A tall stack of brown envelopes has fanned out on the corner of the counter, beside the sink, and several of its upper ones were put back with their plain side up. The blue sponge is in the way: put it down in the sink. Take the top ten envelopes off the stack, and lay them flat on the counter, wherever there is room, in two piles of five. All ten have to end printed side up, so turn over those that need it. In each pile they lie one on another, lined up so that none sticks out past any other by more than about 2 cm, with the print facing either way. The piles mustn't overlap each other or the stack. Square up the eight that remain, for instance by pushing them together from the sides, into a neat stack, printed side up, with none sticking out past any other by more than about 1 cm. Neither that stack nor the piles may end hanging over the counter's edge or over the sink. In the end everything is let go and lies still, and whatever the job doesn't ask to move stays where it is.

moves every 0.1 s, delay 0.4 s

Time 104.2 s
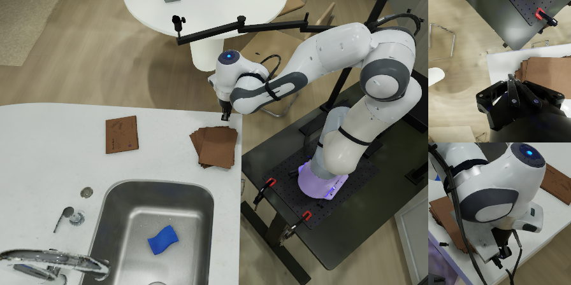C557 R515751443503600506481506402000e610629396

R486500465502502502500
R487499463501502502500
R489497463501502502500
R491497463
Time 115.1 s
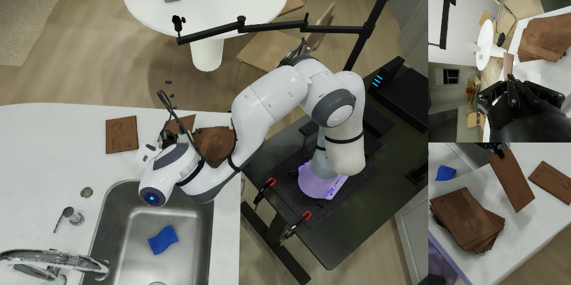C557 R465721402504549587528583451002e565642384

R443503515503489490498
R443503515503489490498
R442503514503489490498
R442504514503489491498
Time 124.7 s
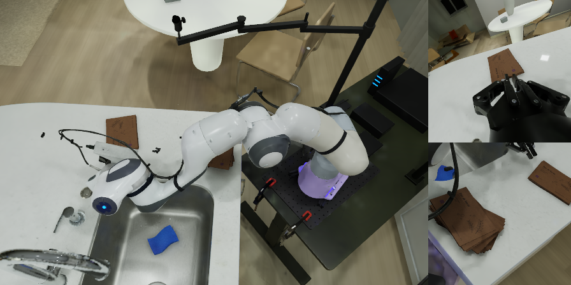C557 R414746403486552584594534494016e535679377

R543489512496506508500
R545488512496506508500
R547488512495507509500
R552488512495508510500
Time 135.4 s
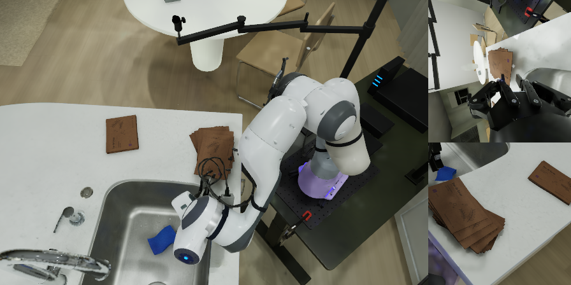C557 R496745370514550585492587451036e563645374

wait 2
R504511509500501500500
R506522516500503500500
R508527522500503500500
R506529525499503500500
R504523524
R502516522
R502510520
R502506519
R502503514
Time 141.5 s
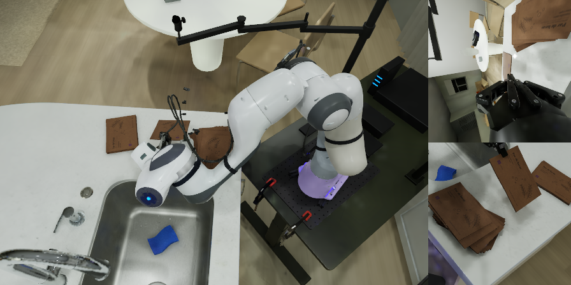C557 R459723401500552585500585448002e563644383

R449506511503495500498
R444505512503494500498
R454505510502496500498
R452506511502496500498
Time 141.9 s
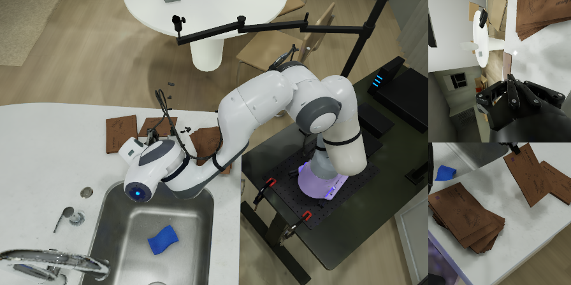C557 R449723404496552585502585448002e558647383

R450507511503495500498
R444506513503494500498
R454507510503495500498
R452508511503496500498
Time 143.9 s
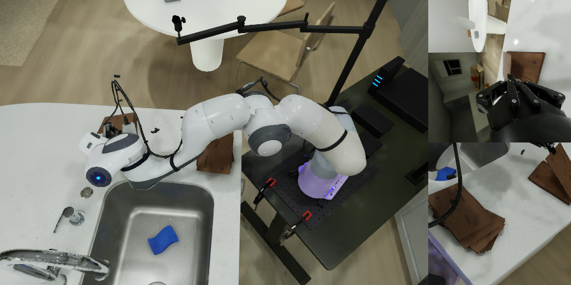C557 R408734417484554583512584448002e535676384

R503535492503501501498
R504538492
R504539492
R504536494
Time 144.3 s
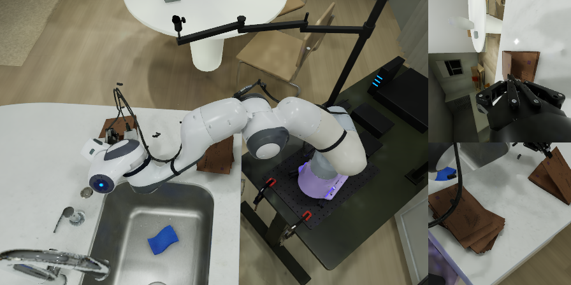C557 R408739415483552584511585449002e534679383

R503534495
R503533496
R503533497
R504533497
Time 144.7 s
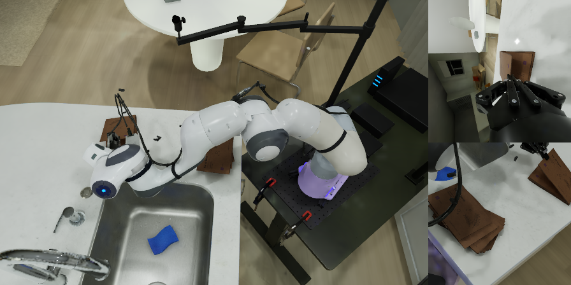C557 R408743414483551584510586450003e534680382

R504534497
R503531498
R503528499
R502525499
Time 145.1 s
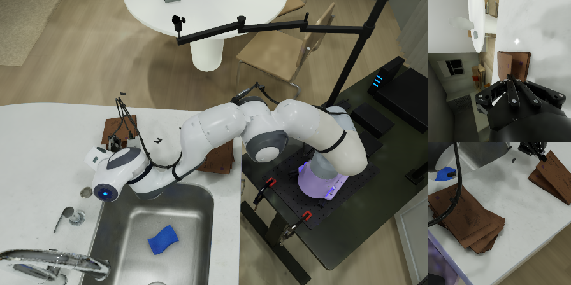C557 R409746413483551584511586450004e533680381

R502524500
R502523500
R502523500
R502521500
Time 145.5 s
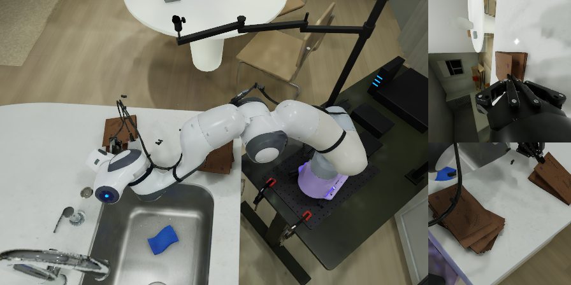C557 R409748412483551584511586450005e533681381

R501515501
R500507501
hold
R498495501
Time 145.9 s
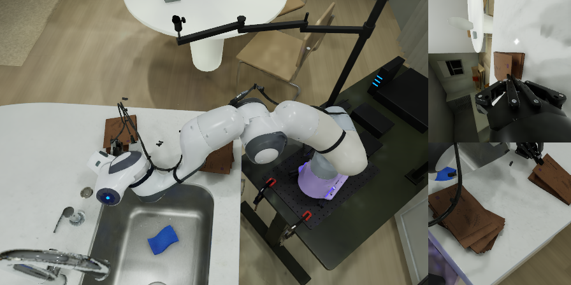C557 R410751412483551585510586451006e533682381

R498494500
R498494500
R498495499
R499495499
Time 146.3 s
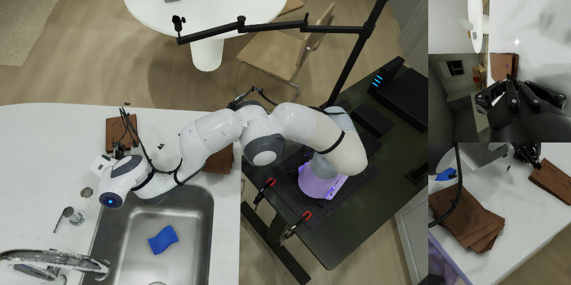C557 R410755412484550585510587451007e532684381

R499496499
R500497499
R500498499
hold
hold
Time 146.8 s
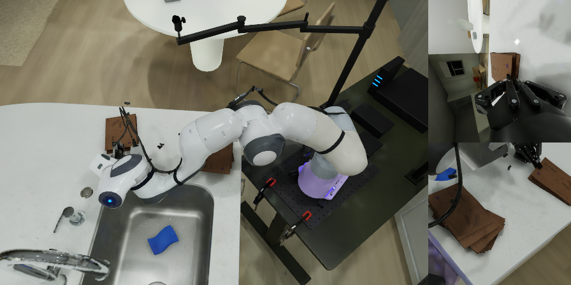C557 R410755412483550585509587451007e532684381

hold
R502500499500500499514
R502500498500500499509
R502500496500500499509
R503500493
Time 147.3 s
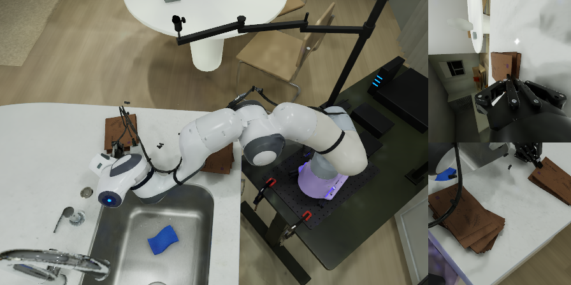C557 R409754412483550585509587451007e532684381

R504496485
R506493477
R508477472
R510461470
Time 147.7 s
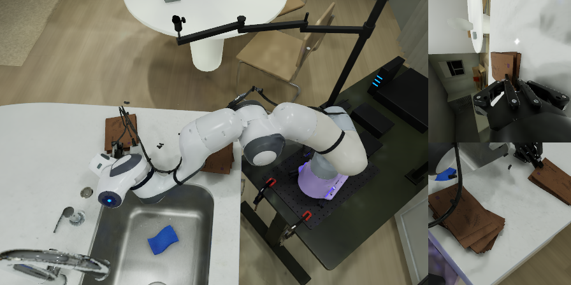C557 R409754412483550585509587451015e532684381

R524463475501503499508
R538471480500505499508
R550483486500506499506
R544492493501505499500
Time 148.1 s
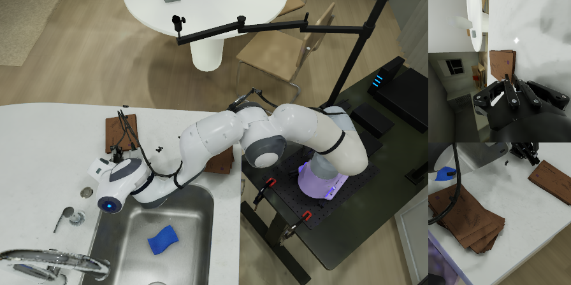C557 R409752406482550585510586451015e533683379

R549494495502506500500
R553494495502506500500
R559493492502507501500
R549491494501506501500
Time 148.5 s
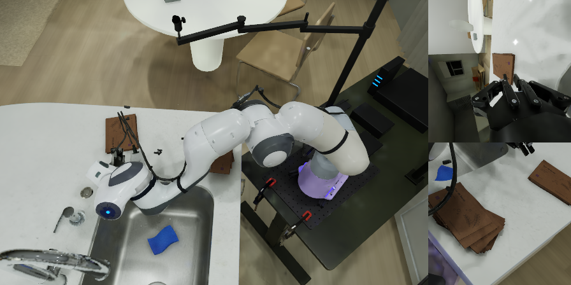C557 R415745398484551584510586450024e536677376

R551489493501506501508
R553489493501506501508
R558490492502507501506
R548491495502506501500
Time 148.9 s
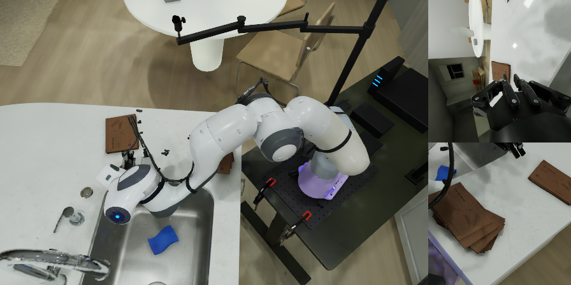C557 R426745396488551585508586449024e540669376

R549492494502506501500
R551492494502506501500
R557493492502506502500
R546492495502505502500
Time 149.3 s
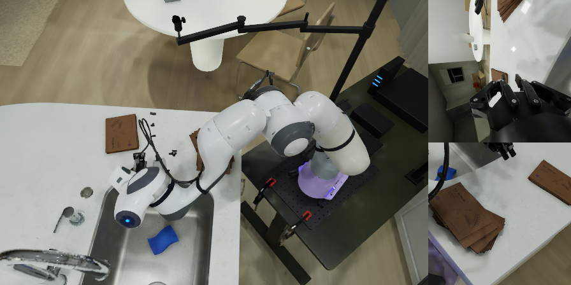C557 R437744393492552585507586449032e545662375

R548493494502505502500
R551494494502506502500
R556495493502507502500
R545494495503505502500
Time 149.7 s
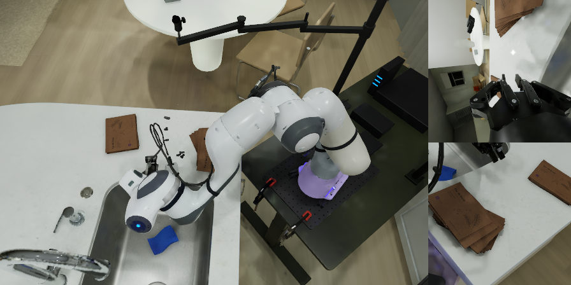C557 R448744389496552585505586448032e550656375

R546494494503505502500
R549496494502506502500
R554498493502507502500
R543496496502505502500
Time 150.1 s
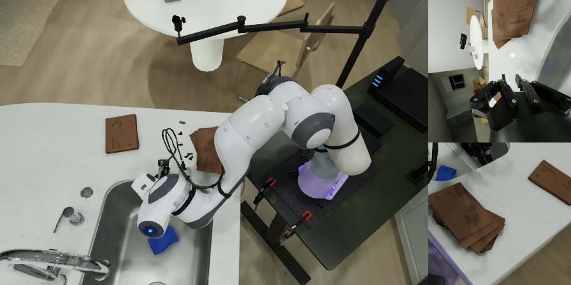C557 R460745386499552586503585448032e555652375

R544495495503505502500
R547496495502505502500
R551497494502506502500
R543495496503505502500
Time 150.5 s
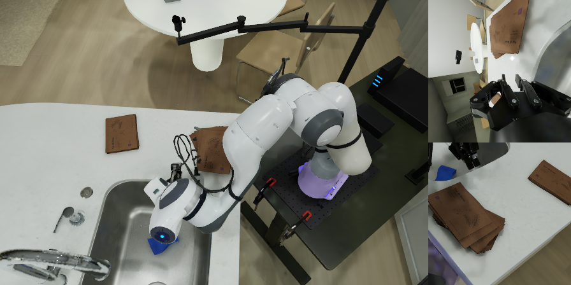C557 R471746383503552585501586448032e559649374

R539493497503504502500
R534493498503504503500
R532494498502504503500
R529494499502504503500
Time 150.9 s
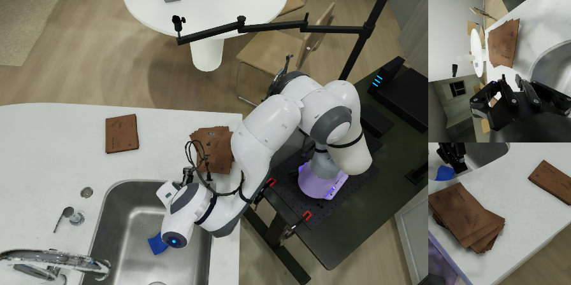C557 R482748380507552585499585448032e562646374

R525493500502504502500
R522492501502503502500
R520492501503503502500
R519492501503503502500
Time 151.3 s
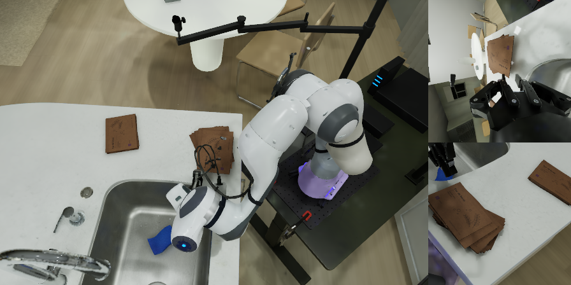C557 R490749378509552585498586448032e565644373

R519492500503503502500
R518492500502503502500
R515492501502502503500
R512491503502502503500
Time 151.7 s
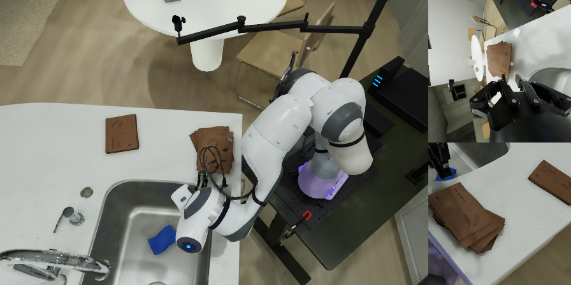C557 R494749377510552585497586448032e567643373

R510491503503502503500
R509492503502502502500
R509492503502502502500
R509492503502501502500
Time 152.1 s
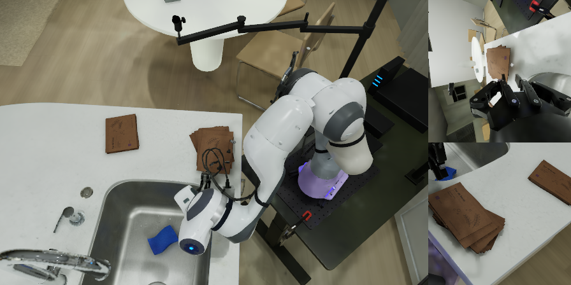C557 R496749377511552585497586448032e567643373

R507492502502501502500
R505494501
R503496501
hold
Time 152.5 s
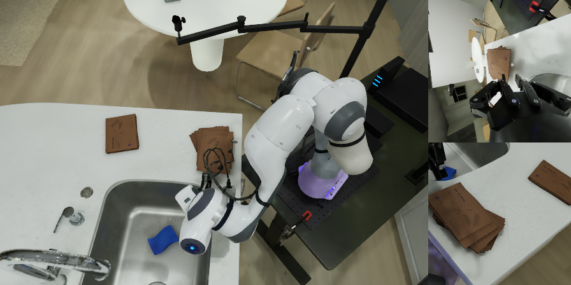C557 R497749377511551585496586449032e568642373

hold
hold
R499502500
R498502500
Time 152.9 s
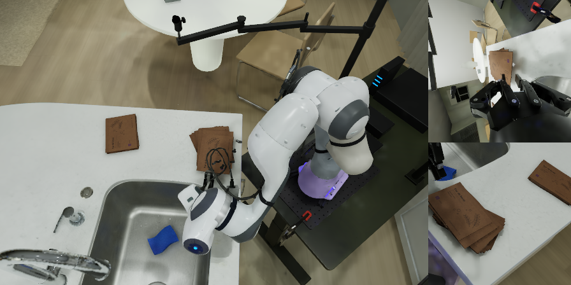C557 R499747377511550586494587450032e570641374

R498502500
R498502500
R498502500
R498502500
R498502500
R501513505
R505524511
R506526516
R505525519
R501516519
R498507518
R496502517499498502500
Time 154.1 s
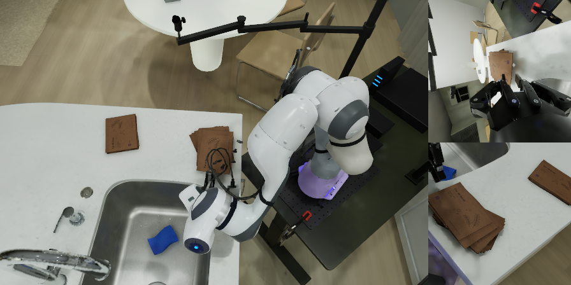C557 R500749379512549586494587451032e569641374

R496499518500497502500
R496497514500496502500
R495496510500496502500
R495496505499495502480
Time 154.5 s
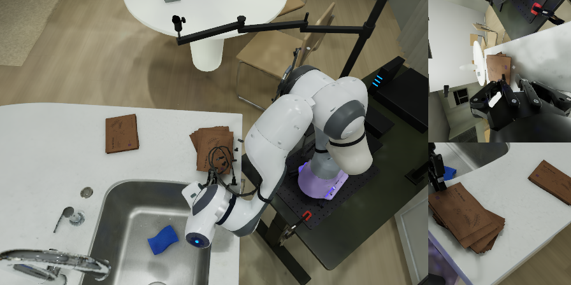C557 R503754384515549586494587451032e568642375

R494495502499495502480
R494493501499495502471
R494490500499495502481
R495478501499495502489
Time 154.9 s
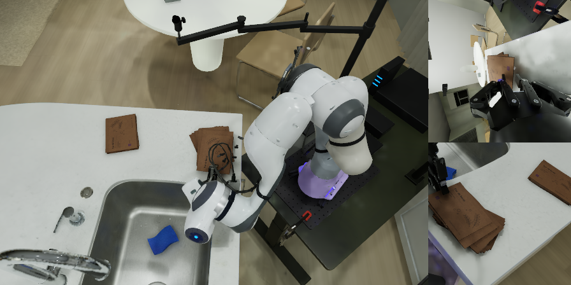C557 R503754387516549586494587451031e568641375

R495468503500495501490
R497452507500495501490
R498441510500496500491
R500431513500496500492
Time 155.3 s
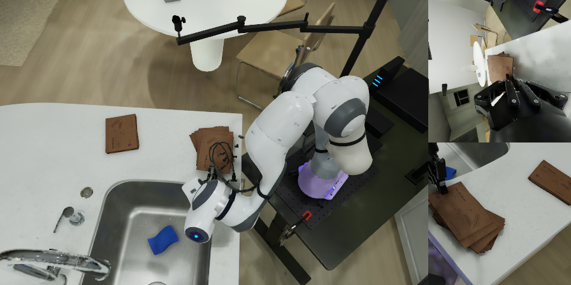C557 R503753386515550585492587451010e570640376

R501427516499496500495
R502447513499497500500
R502467509
R503486506
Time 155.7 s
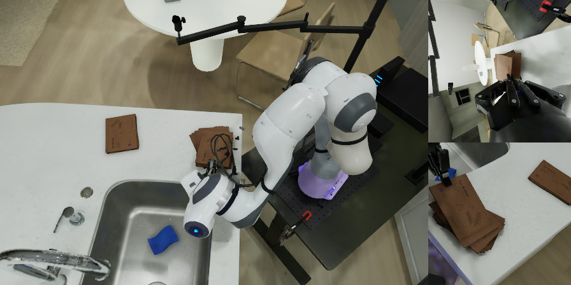C557 R502739388514549586492587452003e577637378

R503497505
R503500504
R502499503
R500498503
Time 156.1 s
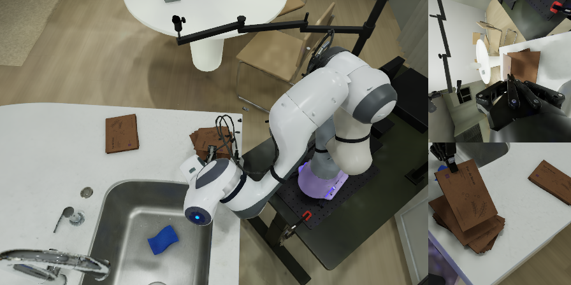C557 R501726390512550586491586450002e585633381

R499497502
R499497502
R499497501
R499497501
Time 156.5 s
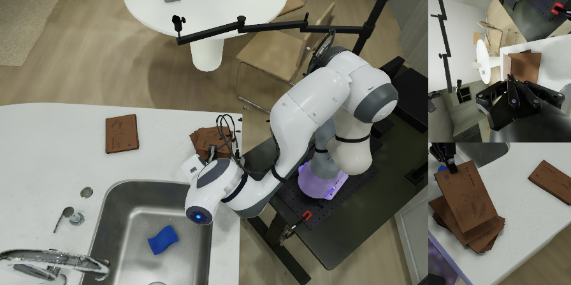C557 R502726391512550586493587451002e585633381

hold
hold
hold
hold
